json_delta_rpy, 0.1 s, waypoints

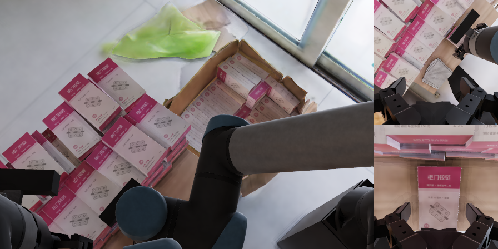R 277 113 543, -1 -1 -100, 19 -98 1, 85. L 324 251 820, -3 1 -100, -67 -74 1, 85. Camera 157 132 1462, 27 -23 -94, -65 -76 0

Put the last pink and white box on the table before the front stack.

{"right": {"position": {"x": 1.8, "y": -3.9, "z": 49.0}, "rotation": {"roll": 0.1, "pitch": -0.2, "yaw": -0.1}}, "left": {"position": {"x": 0.0, "y": 0.0, "z": -0.1}}}
